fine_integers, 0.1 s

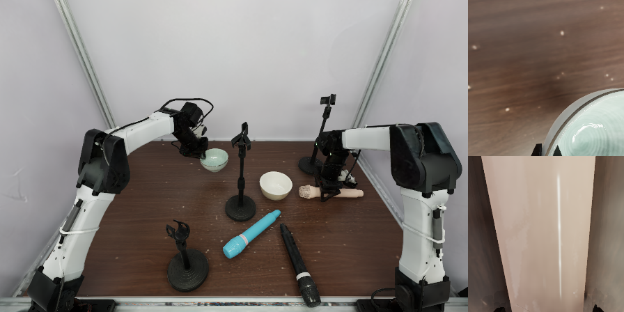R 384 -320 21, -1 6 -100, -100 1 1, 61. L 511 128 91, 33 -30 -90, -24 -94 23, 7. Camera -172 6 645, 78 0 -63, 0 -100 0
38418,-32011,2143,-21844,22094,768,6124,51137,12766,9083,28068,-2836,5330,746

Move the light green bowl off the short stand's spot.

38418,-32027,2939,-21894,22069,778,6214,50662,11690,8627,28168,-2629,5352,0
